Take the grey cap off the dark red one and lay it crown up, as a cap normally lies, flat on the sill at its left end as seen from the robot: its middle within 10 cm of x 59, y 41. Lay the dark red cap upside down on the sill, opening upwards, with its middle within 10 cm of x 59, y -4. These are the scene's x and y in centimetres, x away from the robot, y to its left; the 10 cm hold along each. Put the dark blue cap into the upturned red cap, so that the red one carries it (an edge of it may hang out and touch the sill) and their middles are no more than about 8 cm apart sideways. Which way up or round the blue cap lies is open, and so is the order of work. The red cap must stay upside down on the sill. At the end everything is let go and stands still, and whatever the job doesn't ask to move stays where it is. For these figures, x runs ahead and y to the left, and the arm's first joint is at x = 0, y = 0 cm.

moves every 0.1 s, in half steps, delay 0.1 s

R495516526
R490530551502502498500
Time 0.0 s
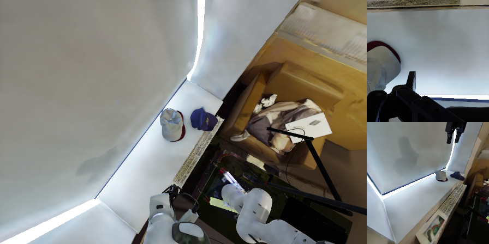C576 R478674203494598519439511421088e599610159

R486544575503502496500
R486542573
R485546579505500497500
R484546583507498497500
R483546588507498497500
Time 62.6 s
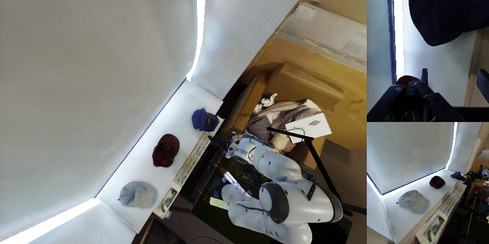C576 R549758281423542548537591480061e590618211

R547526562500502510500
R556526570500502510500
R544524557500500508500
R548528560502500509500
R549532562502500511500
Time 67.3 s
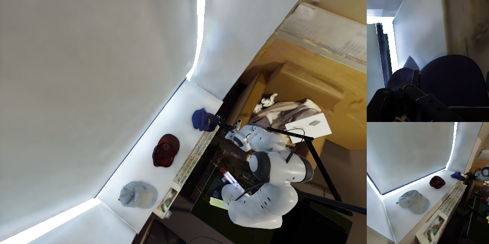C576 R570775323444538574523593470078e595638236

R491520517
R491518515
R494514509
R497508506
hold
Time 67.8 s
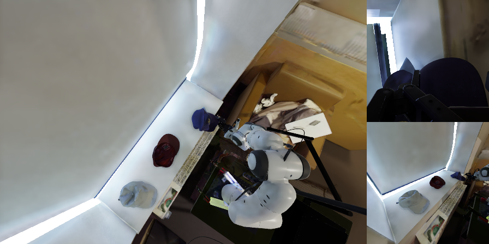C576 R568777325444538574523593470078e594640238

hold
R502494498
R503494496
R501494496
R501494496
R501494496
R501494496
R501494496
R501494496
R501494496
R501496496
R501496496
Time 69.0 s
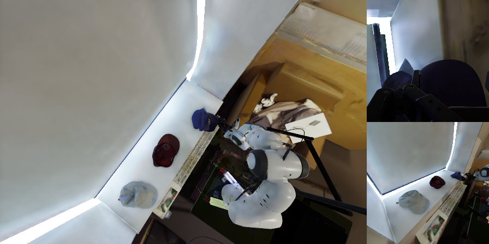C576 R568778325444538574523593470078e594641238

R501498496
hold
hold
hold
hold
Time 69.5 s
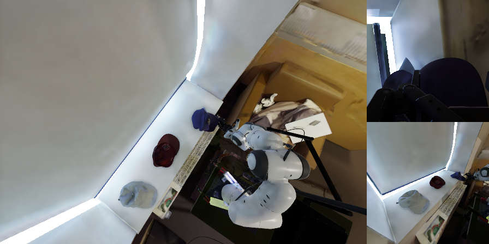C576 R568777325444538574523593470078e595640238

hold
R502482498505500505500
R503464494511500508500
R503446493518500514491
R502434488523498519491
R501430486526498521487
R497428483528498524495
R491430484528496524493
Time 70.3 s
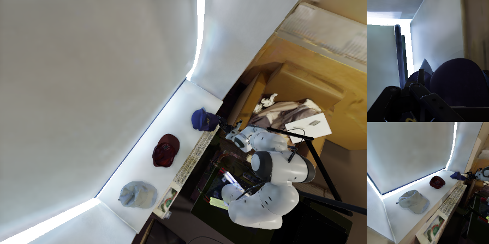C576 R570768324443525578516597480066e597638236

R485432483528496524500
R484450487521494516500
R486468489514494511500
R487482491507494507500
R487488493505492505500
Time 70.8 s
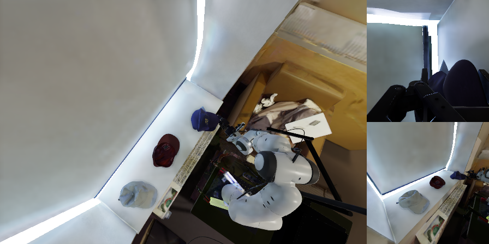C576 R570760323443510581507599492061e600638235

R487488493505492505500
R489490494505494505500
R493494495503494505500
R497498495
hold
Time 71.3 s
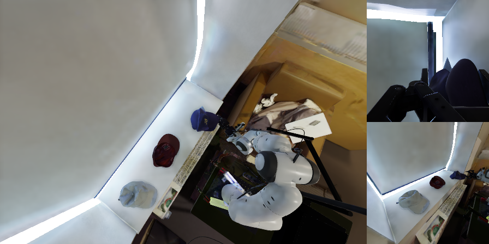C576 R568758322440508580506600495061e601638235

hold
R498506502
R498506502
R500506502
R500504502
R501502504
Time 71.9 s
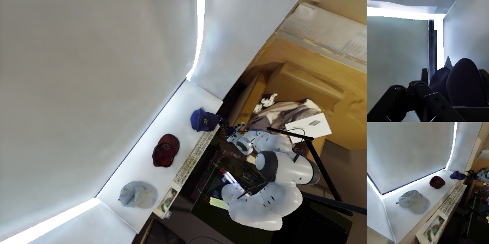C576 R568758322440507579505600495061e601638235

R501500504
R501500504
R501500504
R501500504
R501500504
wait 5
R500502500500500500460
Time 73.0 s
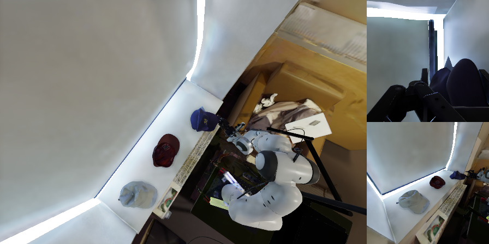C576 R568758322440507579505600495061e601639235

R500500500500500500460
R500500500500500500460
R500500500500500500460
R500500500500500500461
R500500500500500500470
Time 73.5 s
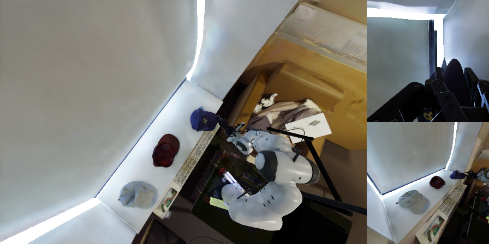C576 R568759322440507579504600495026e601639235

R500500500500500500479
R500500500500500500488
R500500500500500500495
hold
hold
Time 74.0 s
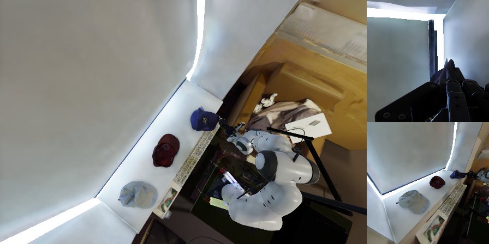C576 R568759322440507579504600495002e601639235

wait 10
R483472495
R465444491
R446418484
R435398475498498498499
R430390462496492497499
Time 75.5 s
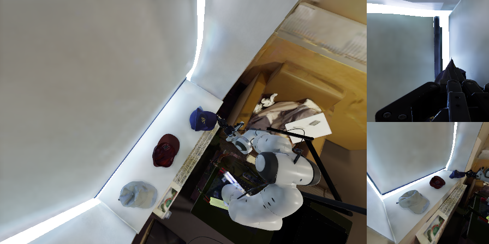C576 R564754322438505578503600497001e600636233

R428386452496488497500
R429386444496484497500
R429388436496482497500
R449418446496486497500
R471448458496492497500
